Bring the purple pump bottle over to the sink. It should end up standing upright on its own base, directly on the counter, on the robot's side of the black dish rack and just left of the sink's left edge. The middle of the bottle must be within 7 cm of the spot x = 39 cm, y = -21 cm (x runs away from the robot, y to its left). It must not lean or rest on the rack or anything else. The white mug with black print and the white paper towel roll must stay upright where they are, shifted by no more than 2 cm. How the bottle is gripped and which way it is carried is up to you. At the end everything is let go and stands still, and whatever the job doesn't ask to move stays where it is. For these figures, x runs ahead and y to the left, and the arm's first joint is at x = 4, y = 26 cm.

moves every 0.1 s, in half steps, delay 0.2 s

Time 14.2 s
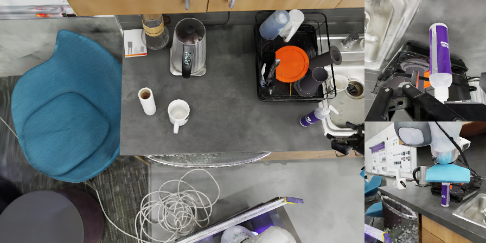C576 R646743302465571561413500451088e604646176

hold
hold
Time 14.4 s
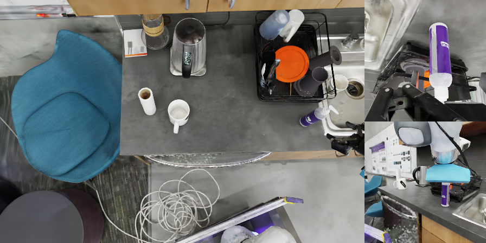C576 R646743302465571561413500451088e604646176

hold
hold
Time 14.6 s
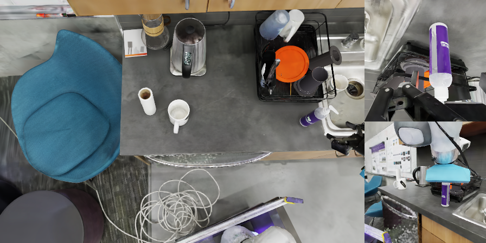C576 R646743302465571561413500451088e604646176

hold
hold
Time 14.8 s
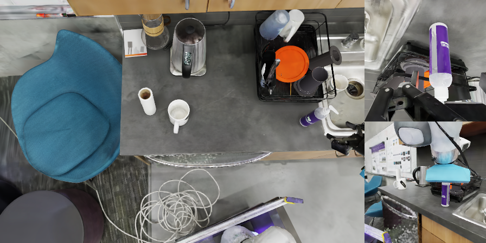C576 R646743302465571561413500451088e604646176

hold
hold
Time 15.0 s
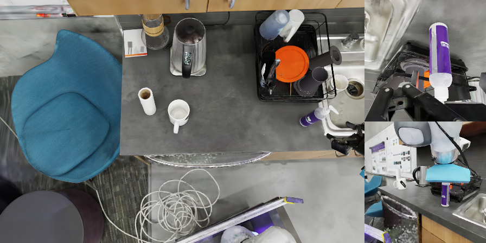C576 R646743302465571561413500451088e604646176

hold
hold
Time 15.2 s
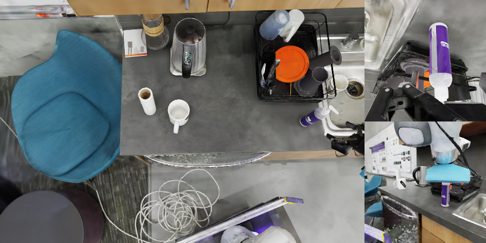C576 R646743302465571561413500451088e604646176

done
